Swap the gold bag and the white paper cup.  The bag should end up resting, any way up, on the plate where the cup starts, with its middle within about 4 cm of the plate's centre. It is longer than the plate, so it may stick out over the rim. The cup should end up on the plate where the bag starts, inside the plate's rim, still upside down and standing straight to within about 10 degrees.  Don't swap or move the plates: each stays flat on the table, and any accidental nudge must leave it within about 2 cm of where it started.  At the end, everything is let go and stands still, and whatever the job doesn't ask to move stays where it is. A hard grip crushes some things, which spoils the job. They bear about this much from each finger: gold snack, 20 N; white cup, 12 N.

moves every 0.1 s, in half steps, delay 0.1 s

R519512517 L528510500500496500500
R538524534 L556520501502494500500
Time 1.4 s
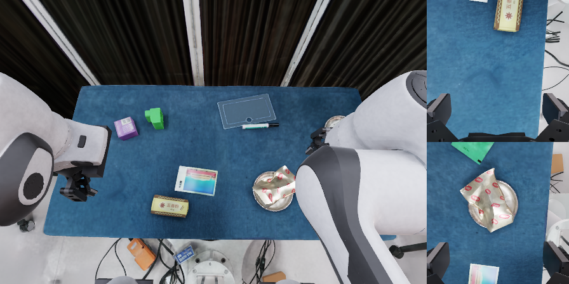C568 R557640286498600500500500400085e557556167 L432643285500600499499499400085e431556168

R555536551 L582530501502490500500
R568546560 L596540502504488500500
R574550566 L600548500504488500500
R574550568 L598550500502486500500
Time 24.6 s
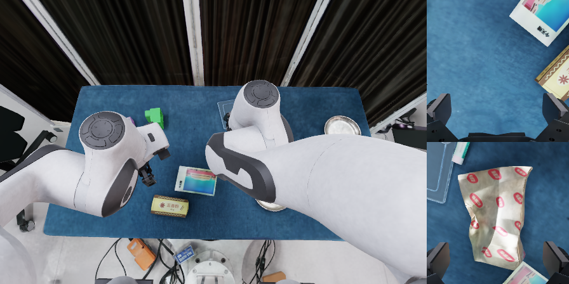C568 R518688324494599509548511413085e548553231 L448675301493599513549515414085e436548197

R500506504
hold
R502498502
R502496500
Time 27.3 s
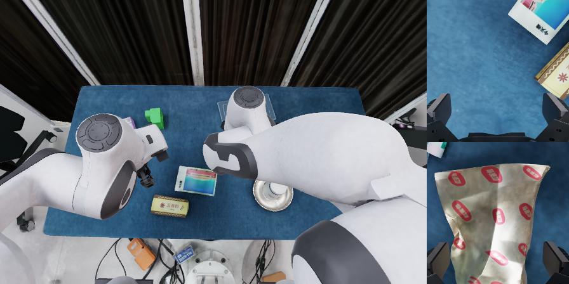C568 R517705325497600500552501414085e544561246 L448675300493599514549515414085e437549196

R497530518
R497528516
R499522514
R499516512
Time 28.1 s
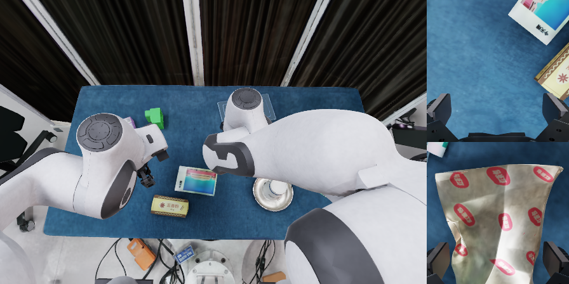C568 R517708326498600500552501415085e544563249 L448675300493599513549515414085e437549196

R498510506
R498506504
hold
hold
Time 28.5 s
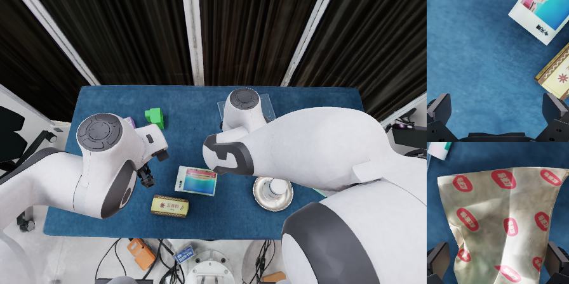C568 R517710327499600500552501414085e543564250 L448675300493599513549515414085e437549196

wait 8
R500504498
R500510498
R500516498
R500522498
R500528498
R502528498
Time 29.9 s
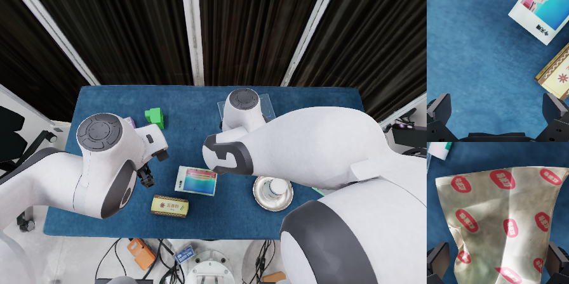C568 R517711327499600500552501414085e543565251 L448675300493599513549515414085e437549196

R502522500
R502516500
R500510502
R500508502
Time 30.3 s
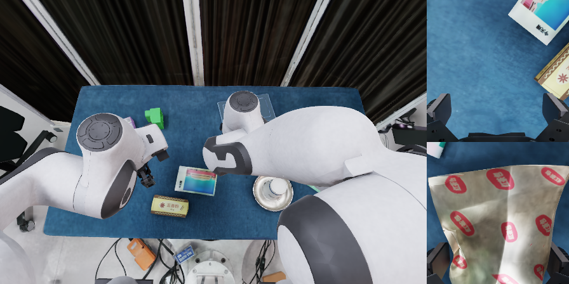C568 R517713327499600500552501414085e543566252 L448675300493599513549515414085e437549196

R500508502
R500508502
R500506502
R500504502
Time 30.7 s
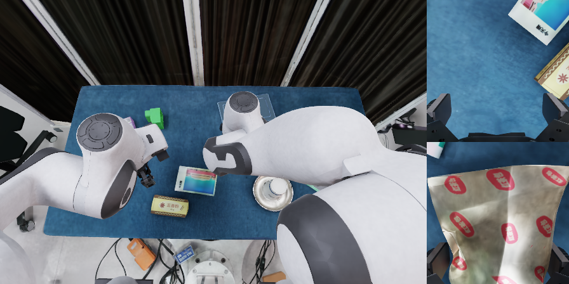C568 R517713327499600500552501414085e543566253 L448675300493599513549515414085e437549196

hold
hold
hold
hold
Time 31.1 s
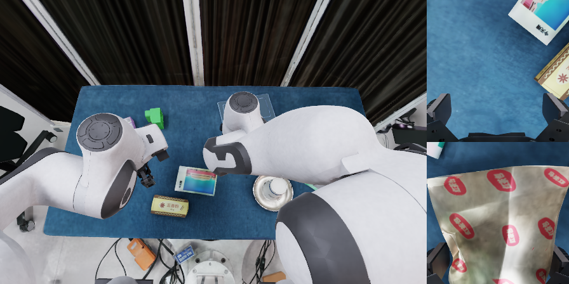C568 R517714327499600500552501414085e543567253 L448675300493599513549515414085e437549196

hold
R500498498500500500490
R500498498500500500490
R500498498500500500493
R502500496
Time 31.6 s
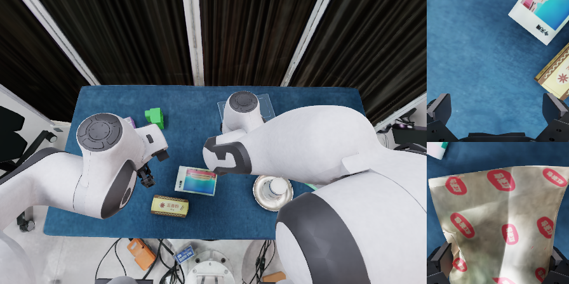C568 R517714328499600501552501414075e543566253 L448675300493599513549515414085e437549196

R502480496
R502460496
R502430496
R502404494
R501384490
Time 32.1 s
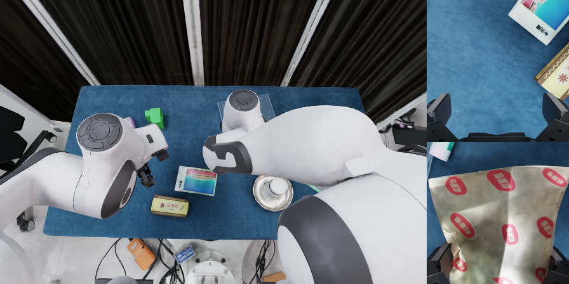C568 R517711328499600501552502414075e543565251 L448675300493599513549515414085e437549196

R501376488
R501404484
R501438480
R501470476
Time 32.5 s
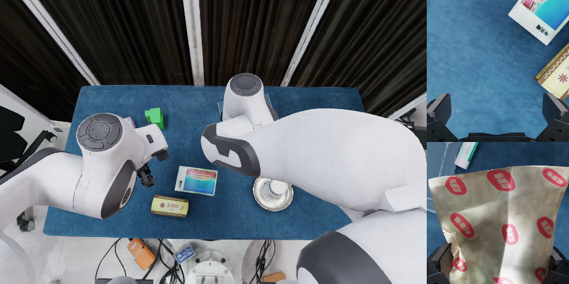C568 R517696330500600502552502414075e545560243 L448675300493599513549515414085e437549196

R500490474
R500494474
R499492480
R499488488
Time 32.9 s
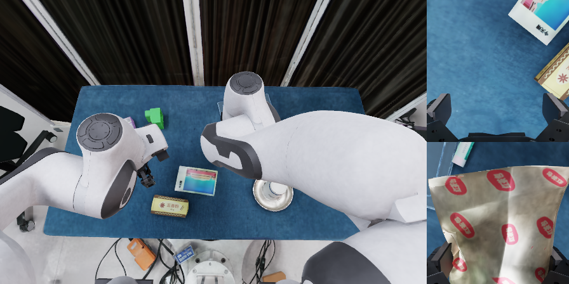C568 R517695328500600501552501414075e546558241 L448675300493599513549515414085e437549196

R502488496
R504490500
R504496502
hold
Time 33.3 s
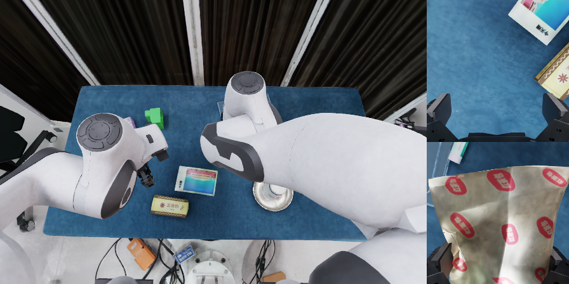C568 R517693327499600501551501414075e546557240 L448675300493599513549515414085e437549196

R500504500
R498504500
R498504502
R498504502
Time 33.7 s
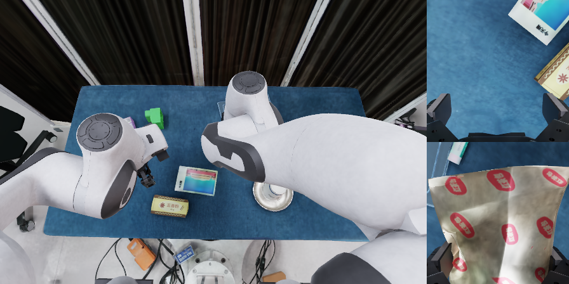C568 R517693327499600500552501414075e547557240 L448675300493599513549515414085e437549196

R498504504
R498504504
R498504504
R498504504
R527502508
R555502515
R581500519
R599500520
R603500518
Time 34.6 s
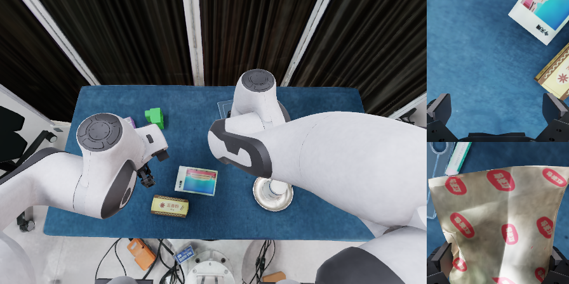C568 R524693328499600500552501414075e548557240 L448675300493599513549515414085e437549196

R599498516
R595496514
R593496515
R593494515
